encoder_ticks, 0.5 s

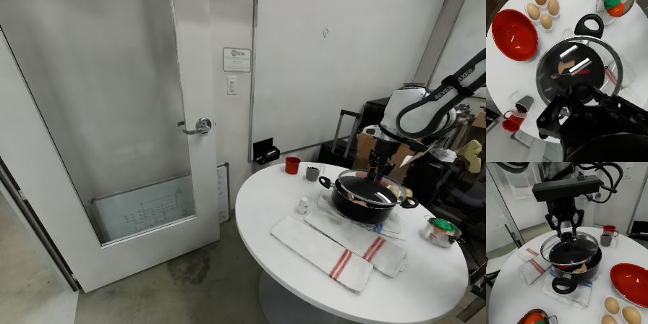R joints -16 36 5 -118 -6 155 -55, 571 -106 194, -1 -1 -100, -75 66 0, 46. Camera 344 731 605, 71 -53 -47, -59 -81 3
1871,2458,2101,701,1979,3810,1423,46

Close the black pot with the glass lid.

1854,2516,2103,765,1980,3800,1399,5
